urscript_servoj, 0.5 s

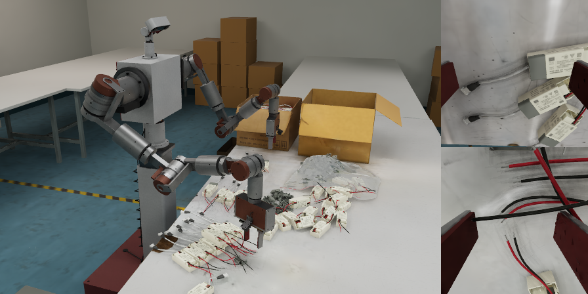R joints 148 -90 -64 -50 -23 104 97, 613 -422 58, 0 -1 -100, -89 46 0, 57. L joints -116 -86 104 -107 -10 132 -20, 473 441 119, -1 3 -100, 4 -100 -3, 84. Camera 944 -1676 885, -32 88 -34, 94 34 0
servoj([2.5766, -1.5633, -1.1129, -0.8741, -0.4001, 1.8083, 1.6892]) # right
rq_move(83) # right
servoj([-2.0202, -1.5041, 1.8161, -1.8674, -0.1820, 2.2955, -0.3545]) # left
rq_move(0) # left

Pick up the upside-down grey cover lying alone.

servoj([2.5602, -1.5453, -1.1063, -0.9268, -0.3928, 1.8425, 1.6635]) # right
rq_move(89) # right
